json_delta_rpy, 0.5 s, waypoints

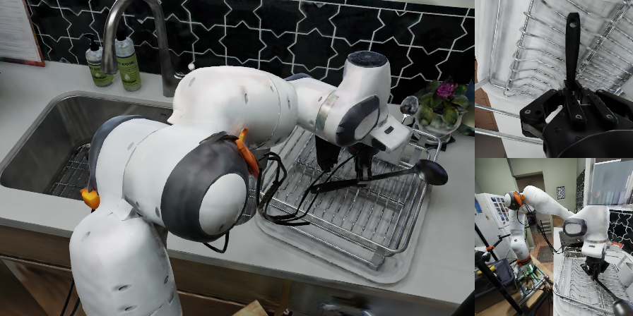R 590 154 91, 14 -11 -98, 63 78 1, 15. Camera 1 -210 848, 37 57 -73, 84 -55 0

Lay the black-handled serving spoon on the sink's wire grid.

{"arm": {"position": {"x": -51.1, "y": 51.3, "z": 110.9}, "rotation": {"roll": 0.0, "pitch": 0.2, "yaw": 0.6}, "grip": 0.00}}
